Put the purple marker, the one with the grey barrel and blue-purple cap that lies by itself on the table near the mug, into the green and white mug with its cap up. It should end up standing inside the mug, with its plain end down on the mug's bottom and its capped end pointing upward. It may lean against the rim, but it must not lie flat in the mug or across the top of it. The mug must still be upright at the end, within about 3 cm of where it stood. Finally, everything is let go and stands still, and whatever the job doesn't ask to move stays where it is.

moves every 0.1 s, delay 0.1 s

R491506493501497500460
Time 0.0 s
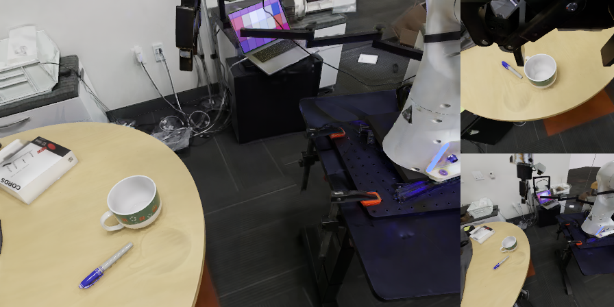C544 R474569380481597483501483401088e597464379

R482513485501494500460
R472520477502491501460
R464524472502489501469
R459527470502489501478
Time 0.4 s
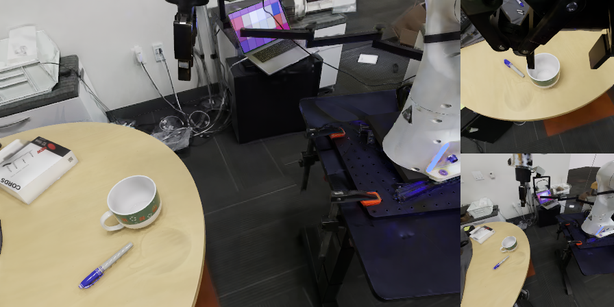C544 R470573376482597484507486401057e592464378

R464521476501491501488
R463521477501491501500
R462521476500490501500
R460523473500489501500
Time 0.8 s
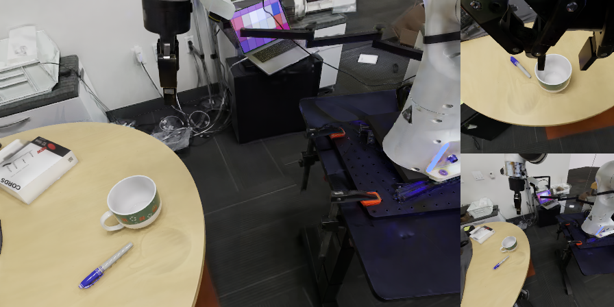C544 R463579370483597485515488402045e581465376

R465519477500491501500
R464522476501491501500
R462523475501490501500
R460525472501489502500
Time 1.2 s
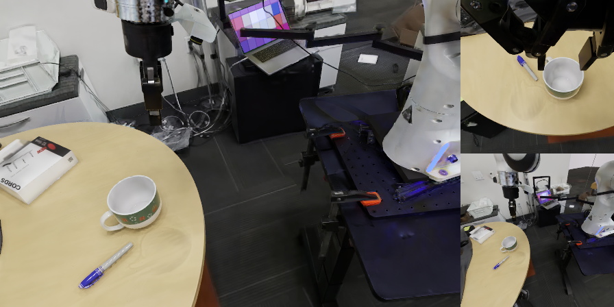C544 R455586363484598485524489403045e571467373

R465521476500491501500
R465523476500491501500
R463525475500491501500
R460527473500490502500
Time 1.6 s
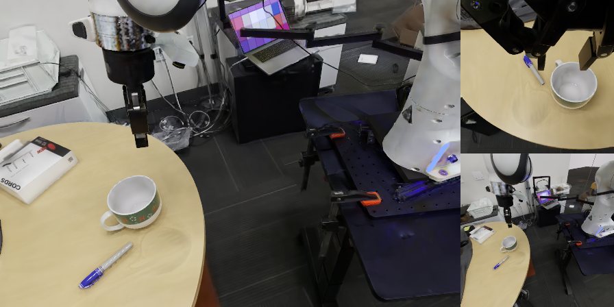C544 R447593356486598486533491406045e559472369

R466523476500492502500
R465525476500491502500
R464526475500490502500
R462528473500489502500
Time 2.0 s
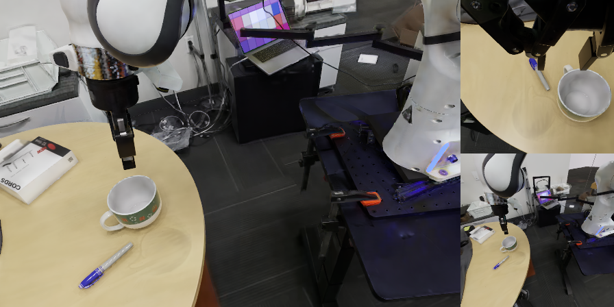C544 R439601350486598486541493409045e550477367

R467524478500491502500
R466527478501491502500
R465529477501491502500
R463532475501489502500
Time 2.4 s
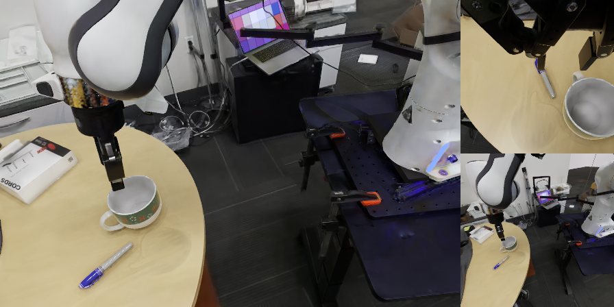C544 R432608344487598486549494413045e542484364

R468527479501491502500
R467530480502490502500
R467532481502490502500
R465535479502489502500
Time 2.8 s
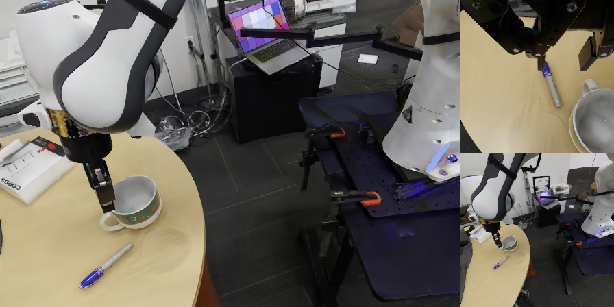C544 R426617338488598486556495417045e534492361

R470530483502490502500
R471533484503490502500
R473534485503490502500
R474533485503490502500
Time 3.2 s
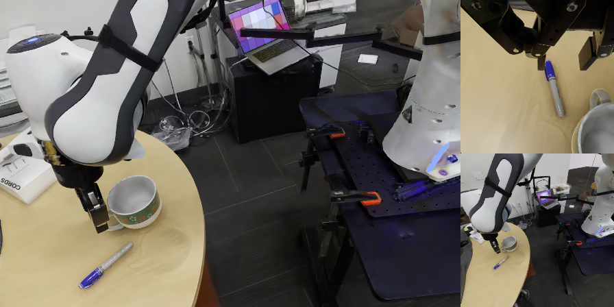C544 R421625334488598486562496422045e528500359

R476531486502491502500
R479524489502492502500
R481519492501493502500
R484516494501494502500
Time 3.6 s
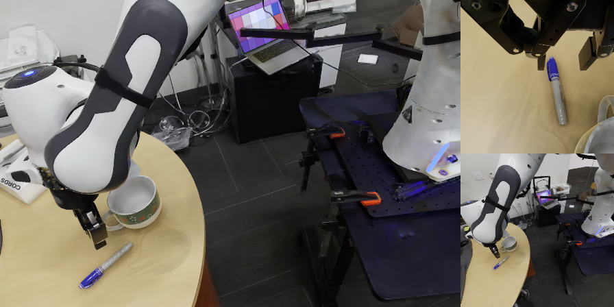C544 R417634330489598487567498426045e524508358

R486513495501494501500
R487512495501495501500
R488511496501495501500
R490510496501496501500
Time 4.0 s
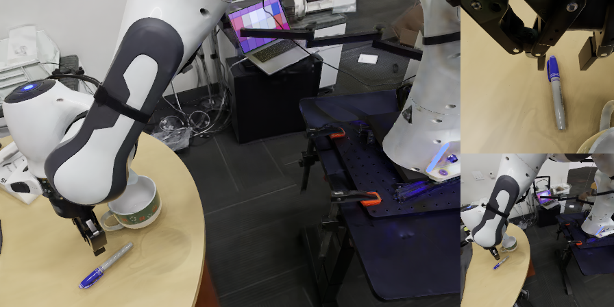C544 R415638329489598487570499428045e522513357

R491510496501496501500
R491509496501496501500
R491506497501496501500
R492504498501497501500
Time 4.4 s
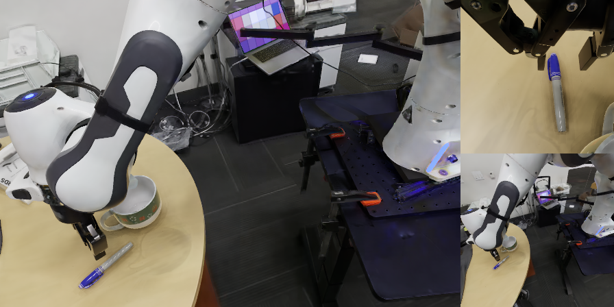C544 R414641328489599487571499430045e521516357

R493502498501497501500
R493500498
R494500498
R494500498
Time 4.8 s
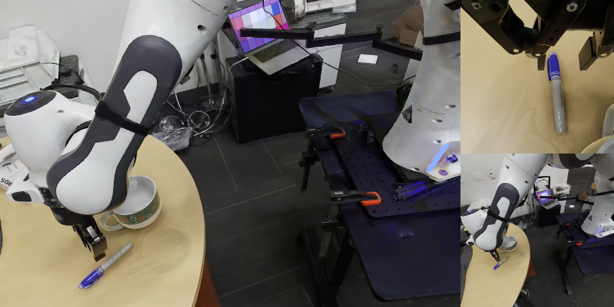C544 R414642328489599487572499430045e520517357

R496500499
R497501499
hold
hold
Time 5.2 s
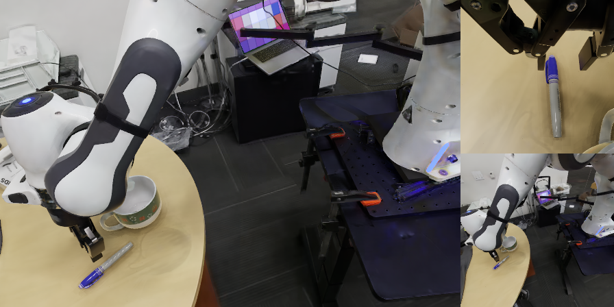C544 R412642328488598488573501432045e520518356

hold
R502499501
R502499501
R502499501
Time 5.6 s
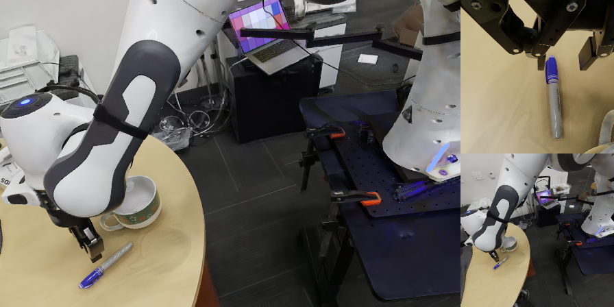C544 R412642328488599488573500432045e520518356

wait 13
R495508492
R489518485
R485528482
R482535482
R482538485
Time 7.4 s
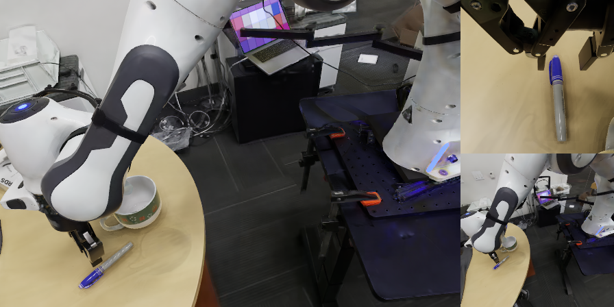C544 R412644326490599487574499432045e519521356

R482536487500500501500
R484527489
R486522491
R488519493
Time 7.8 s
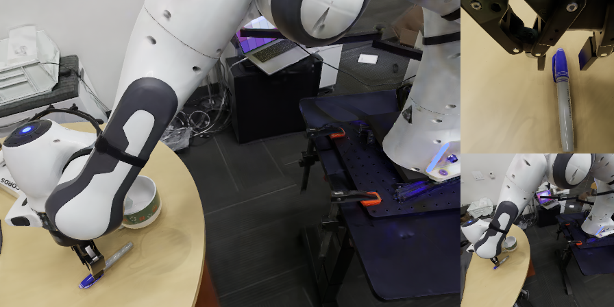C544 R410653323490599487574498433045e517530355

R489518494
R491518494
R491517495
R492517495
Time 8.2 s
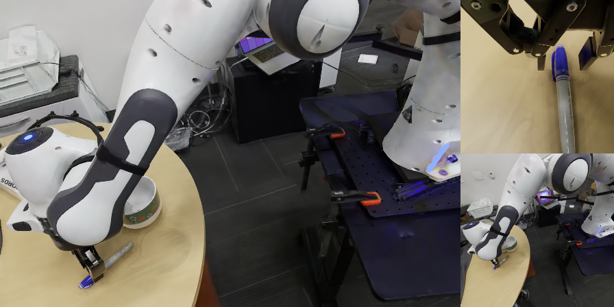C544 R409656323490599486574498433045e516534355

R492517495
R493514495
R493511495
R493509495
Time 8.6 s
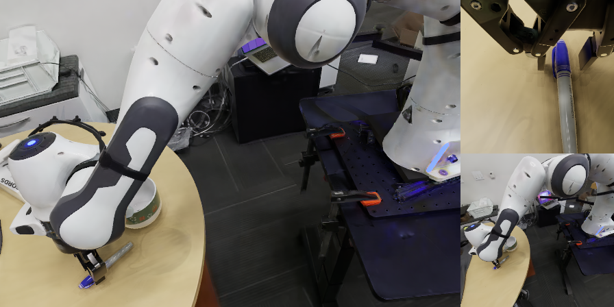C544 R409658323490599487574498433045e516536355

R493507495
R494507495
R494507496
R496505497
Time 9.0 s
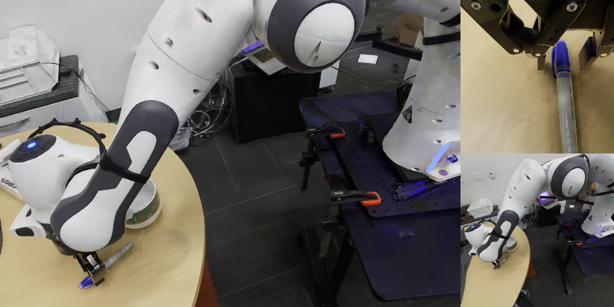C544 R408659322490599486574499433045e516538355

R497503498
R498500499
R499498500
R500498501
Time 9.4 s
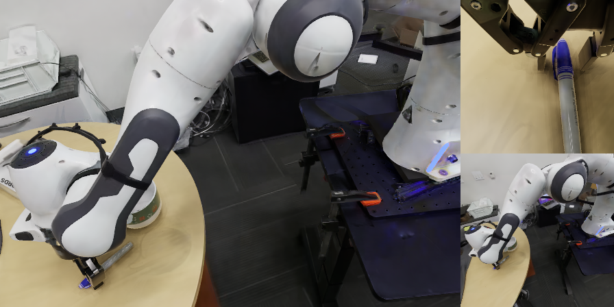C544 R407660321489598486574499433045e516540354

R501498502
R502499502
R502499502
R502499502
R502499502
R502499502
R502499501
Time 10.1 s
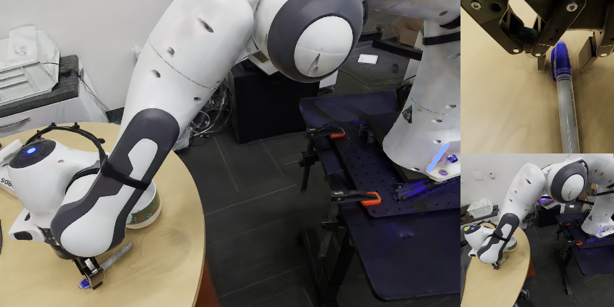C544 R407660322489598487574499433045e516540354

hold
hold
hold
hold
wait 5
